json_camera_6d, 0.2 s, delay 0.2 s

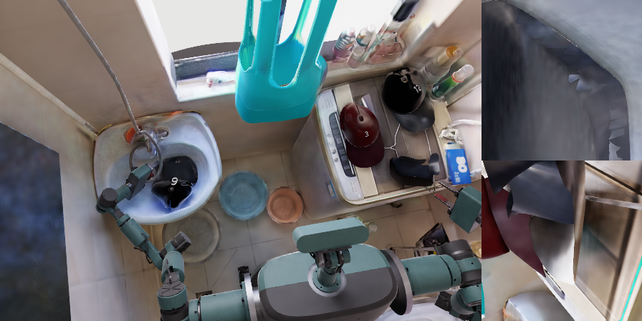R 699 103 1184, -45 -55 70, 16 73 67, 59. L -369 38 1439, 46 -46 76, 47 -60 -65, 80. Camera 2127, 0 -24 -97
{"right": {"position": [0.699, 0.103, 1.184], "rotation": [0.877, -0.414, 0.245, 0.157, 0.727, 0.669], "gripper": 0.059}, "left": {"position": [-0.369, 0.038, 1.439], "rotation": [-0.754, -0.654, 0.060, 0.471, -0.602, -0.646], "gripper": 0.080}}

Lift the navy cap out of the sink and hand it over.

{"right": {"position": [0.699, 0.103, 1.184], "rotation": [0.876, -0.414, 0.246, 0.156, 0.727, 0.669], "gripper": 0.060}, "left": {"position": [-0.357, 0.029, 1.428], "rotation": [-0.758, -0.646, 0.094, 0.400, -0.574, -0.715], "gripper": 0.080}}
